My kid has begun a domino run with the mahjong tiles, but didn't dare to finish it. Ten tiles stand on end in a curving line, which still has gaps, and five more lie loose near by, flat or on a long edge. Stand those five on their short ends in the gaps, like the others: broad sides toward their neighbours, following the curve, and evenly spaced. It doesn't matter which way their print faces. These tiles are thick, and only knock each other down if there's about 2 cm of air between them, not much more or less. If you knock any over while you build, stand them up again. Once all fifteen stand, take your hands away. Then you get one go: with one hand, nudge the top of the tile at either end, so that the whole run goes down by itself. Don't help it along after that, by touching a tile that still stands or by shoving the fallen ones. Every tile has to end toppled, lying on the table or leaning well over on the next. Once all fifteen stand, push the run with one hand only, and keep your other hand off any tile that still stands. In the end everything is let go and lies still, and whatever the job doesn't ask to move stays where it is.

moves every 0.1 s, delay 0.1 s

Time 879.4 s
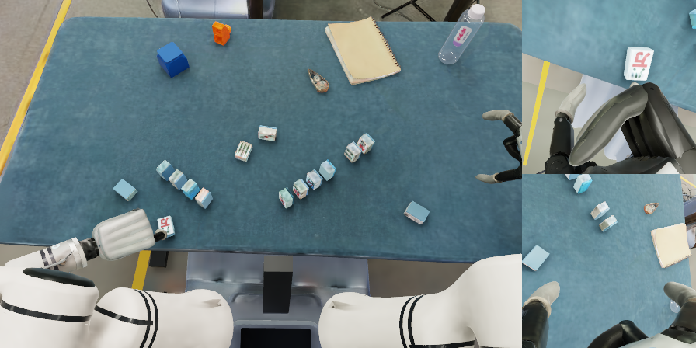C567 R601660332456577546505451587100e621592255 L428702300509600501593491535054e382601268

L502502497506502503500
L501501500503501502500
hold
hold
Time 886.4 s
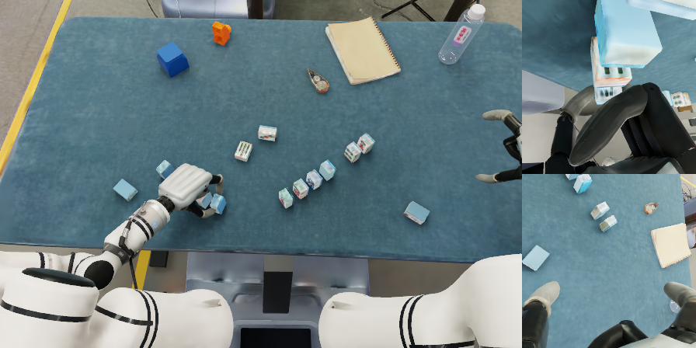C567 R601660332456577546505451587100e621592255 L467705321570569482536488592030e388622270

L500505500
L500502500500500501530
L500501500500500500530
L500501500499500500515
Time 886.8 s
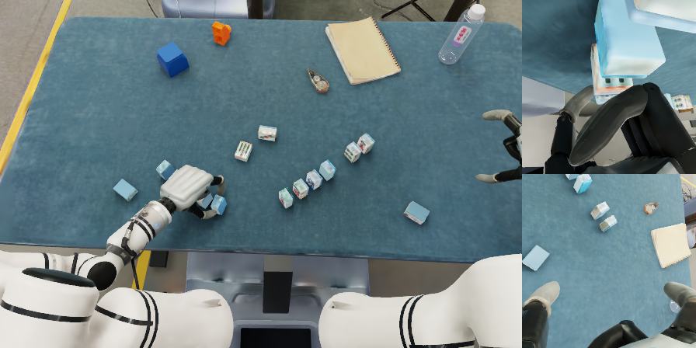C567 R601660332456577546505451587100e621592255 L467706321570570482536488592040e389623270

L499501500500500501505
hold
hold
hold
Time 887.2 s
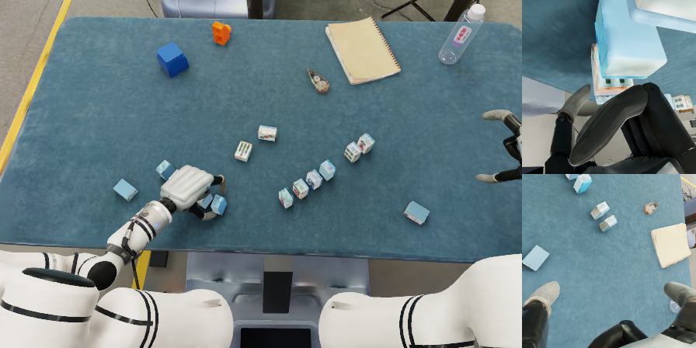C567 R601660332456577546505451587100e621592255 L468707321569570482536488592046e389623270

L499494500
L500489500
L499480501
L499474500
L507481516499498501500
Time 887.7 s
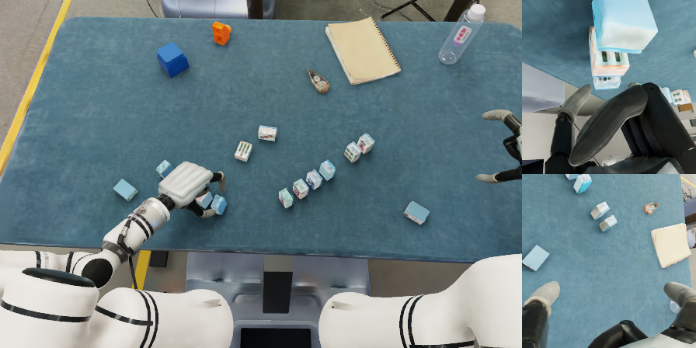C567 R601660332456577546505451587100e621592255 L468700321569570482536488592046e388620271

L515491531498497502500
L526494543497496501490
L530497548496495502490
L534498554496494502500
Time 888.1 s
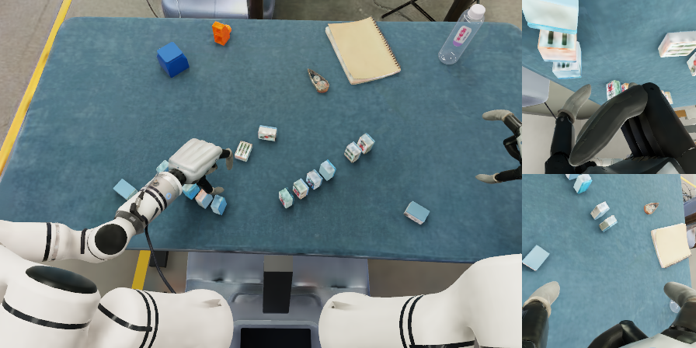C567 R601660332456577546505451587100e621592255 L474697335567572484532491594045e392618282

L534499557497493503500
L533499554497494503500
L532500550497495503500
L526505541498496503500
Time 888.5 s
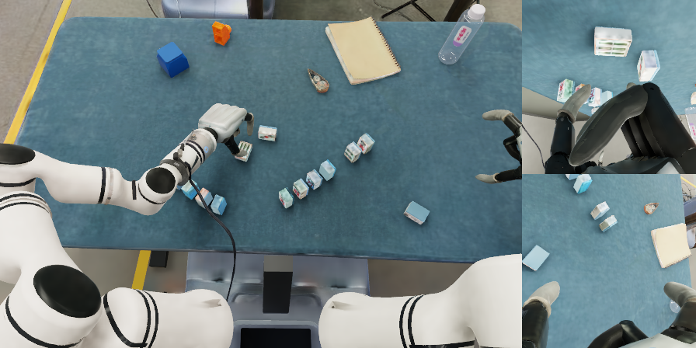C567 R601660332456577546505451587100e621592255 L486697359565575487523497597044e409617302

L523509532498497502500
L515514518
L510514509
L504510502
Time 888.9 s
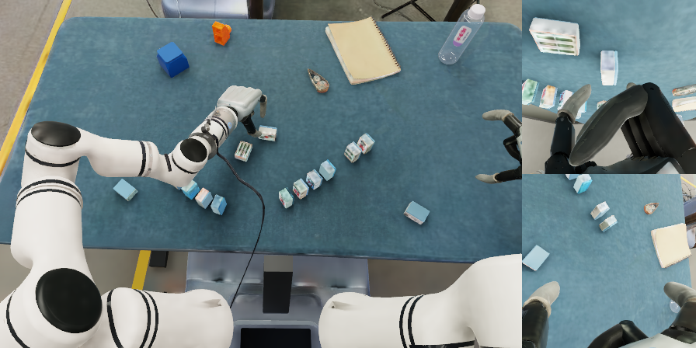C567 R601660332456577546505451587100e621592255 L493700371563577488519499598044e422617309

L502503499
L502501499
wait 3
L501507499
L501514499
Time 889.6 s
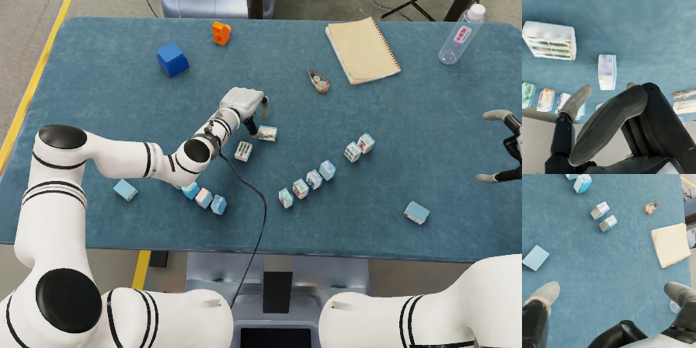C567 R601660332456577546505451587100e621592255 L494702371563576488519500598044e423619309

L501517498
L500517498
L500514499
L499511499
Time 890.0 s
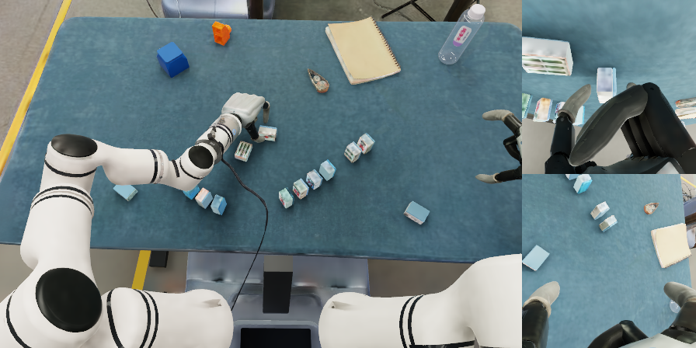C567 R601660332456577546505451587100e621592255 L495708371563576488519500598044e425624308

L499507499
L499505499
L499504499500500500467
L499502499500500500467
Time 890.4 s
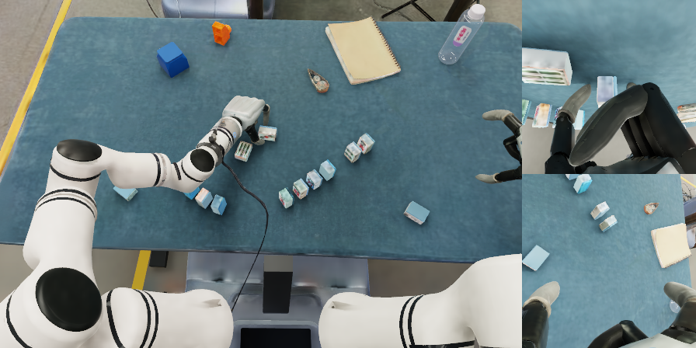C567 R601660332456577546505451587100e621592255 L495711371563576488520499598031e426626307

L499501499499500500493
hold
hold
hold
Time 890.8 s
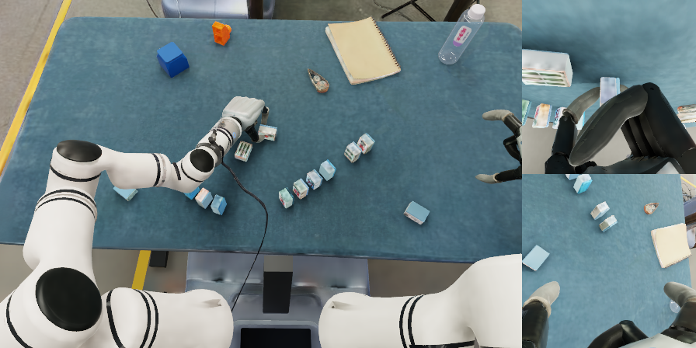C567 R601660332456577546505451587100e621592255 L495711371563576488519500598016e426625307

hold
L500495500
L500489500
L500481499503501502490
L499477498505502503490
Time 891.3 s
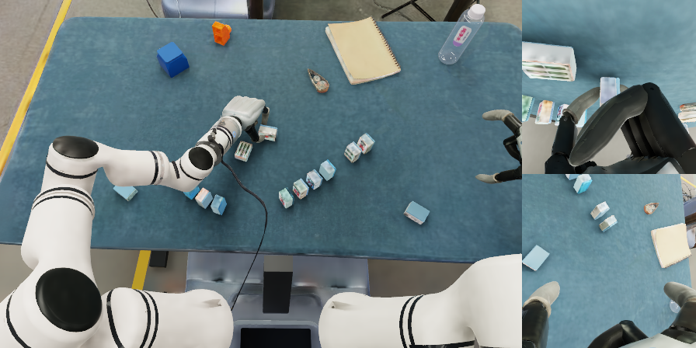C567 R601660332456577546505451587100e621592255 L495709370563577487520500598016e425624307

L499485490509506507490
L496492485513509511490
L497497477516512514490
L497497475518514515490
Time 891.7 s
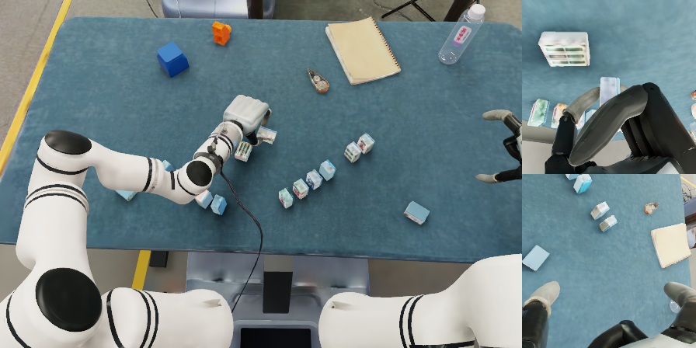C567 R601660332456577546505451587100e621592255 L494704364550586493532489594016e423622308

L499497472518515515490
L498497473518514515490
L499497477515512512490
L500497481512510510490
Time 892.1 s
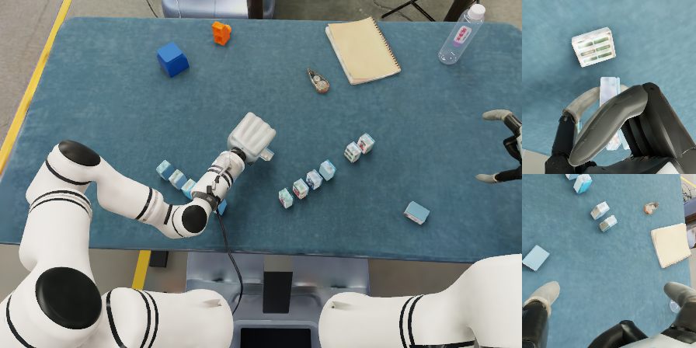C567 R601660332456577546505451587100e621592255 L492703353529595508555477580016e424625306

L499497488509507508490
L501498490507505505490
L501498496504502502490
L501499499
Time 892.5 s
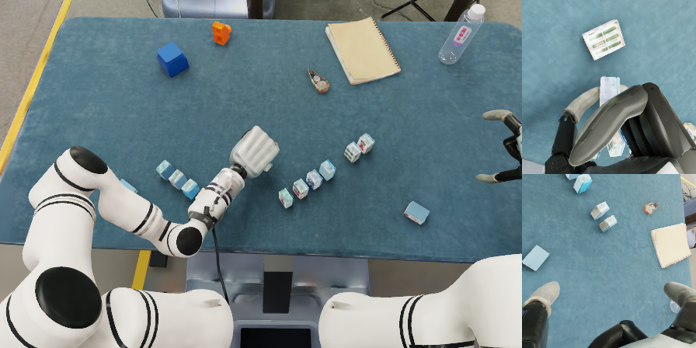C567 R601660332456577546505451587100e621592255 L492703348519597517566474571016e425628305

L500498501
L500498501
L500498501
L500498501
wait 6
L500496496503503502490
L499493491506505505490
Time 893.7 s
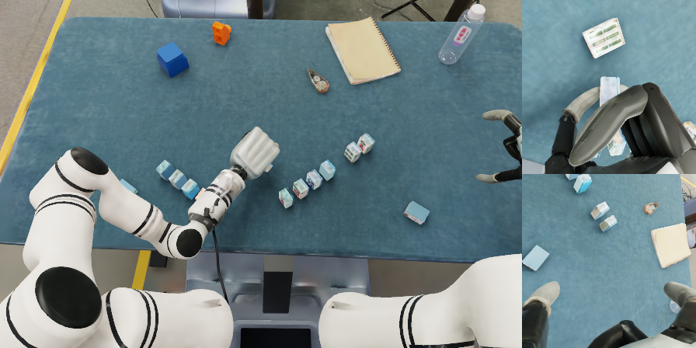C567 R601660332456577546505451587100e621592255 L492702348519596518566473570016e425628305

L498495483511509509490
L498497477514512512490
L499500472515514513490
L498500472516514513490
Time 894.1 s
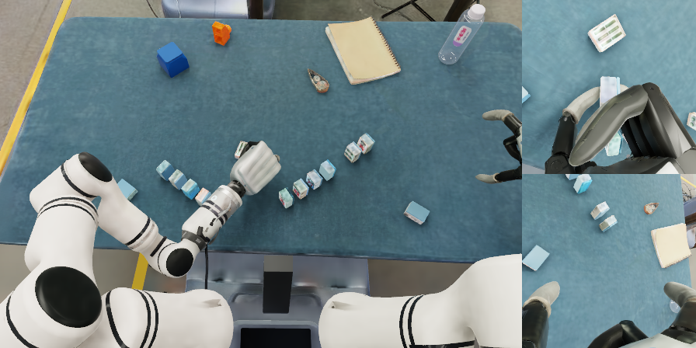C567 R601660332456577546505451587100e621592255 L491700341509594534579473555016e425630303

L498501473515514513490
L498501474514513513490
L498502477514512512490
L499502478512512510490
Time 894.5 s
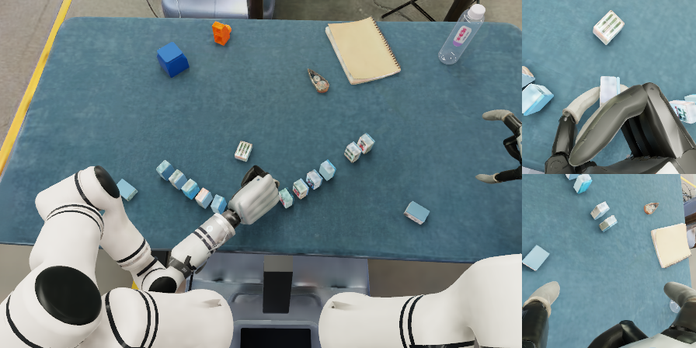C567 R601660332456577546505451587100e621592255 L490699330500584554593480532016e427635301

L499502480511511510490
L499502482510509509490e494507491
L499503483509508508490e492507490
L499504484508508507490
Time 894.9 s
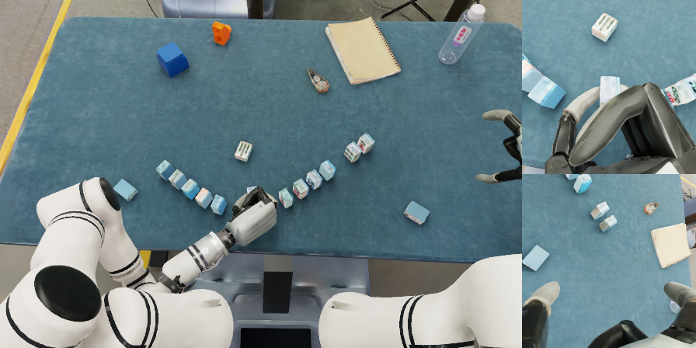C567 R601660332456577546505451587100e621592255 L489700323497574568598489516016e426638298

L499507488505506505490
L500509492504504504490
L500511496502502502490
L501513497e493507489
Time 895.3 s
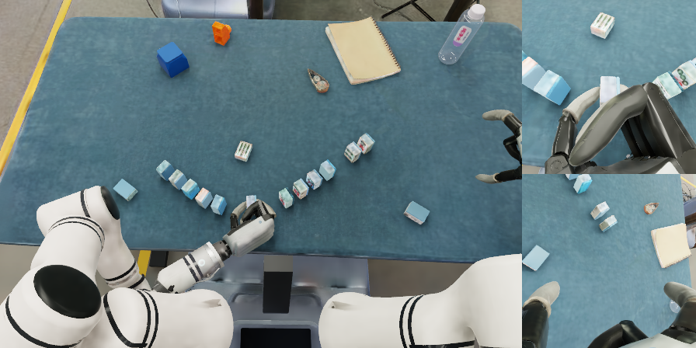C567 R601660332456577546505451587100e621592255 L488702319497568573600495508016e426640295

L501510498e491505489
L500507499
L499503501501500501534
L501502500500500501534
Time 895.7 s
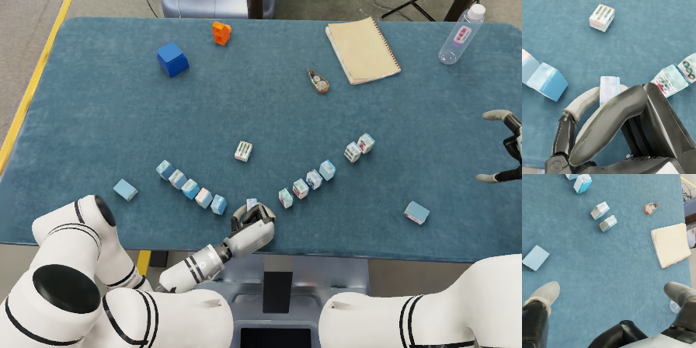C567 R601660332456577546505451587100e621592255 L488706319498568573600495508018e424642292

L501502499500500500519
L501501499500500500506e495501497
Le495500498
hold
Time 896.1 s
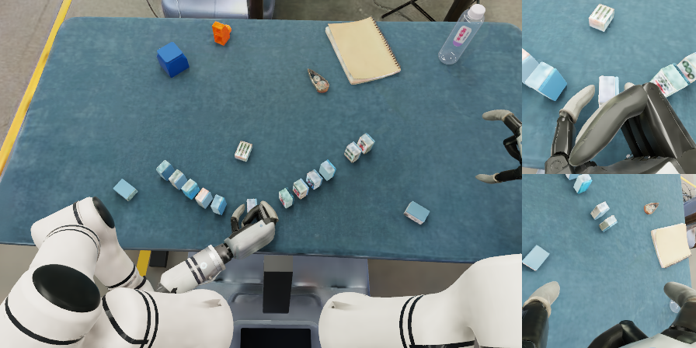C567 R601660332456577546505451587100e621592255 L489706319498568574600495508037e423642291

hold
hold
hold
L500494500500501500514
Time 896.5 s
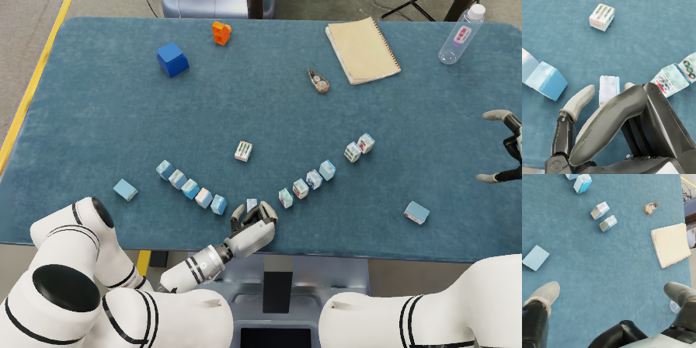C567 R601660332456577546505451587100e621592255 L489706318497568573600495508037e423642291

L499488500500500500514
L499479501500500500508
L499473501
L480481505500495500500e480489499
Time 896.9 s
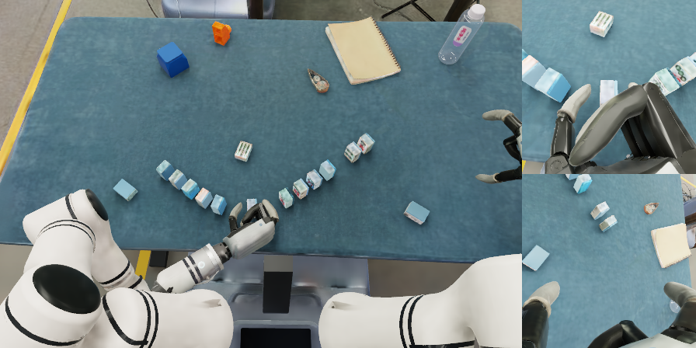C567 R601660332456577546505451587100e621592255 L488700318498568573600496507047e420639293

L462492507500491500500e474493489
L447499508501488502500
L442499507501487501500
L436500508500486501500
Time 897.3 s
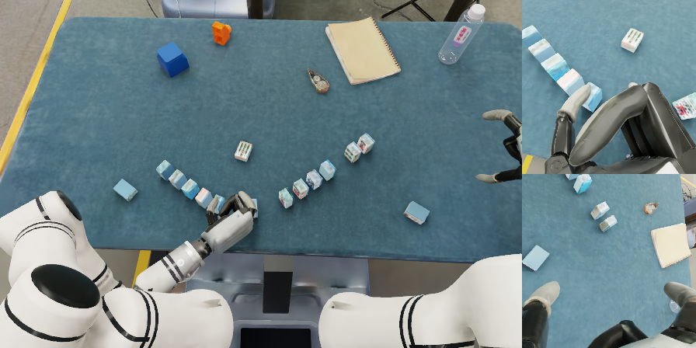C567 R601660332456577546505451587100e621592255 L472696321488567573598497520047e411635290

L432499509501485502500
L431499509501485502500
L432499508501485502500
L431499509501485502500
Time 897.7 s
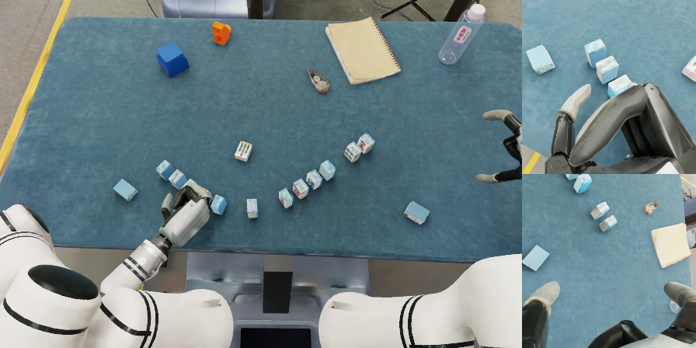C567 R601660332456577546505451587100e621592255 L445696325472567569592498540047e402632284

L431500508501485502500
L434499508501485503500
L439500508501486502500
L449501507501489501500
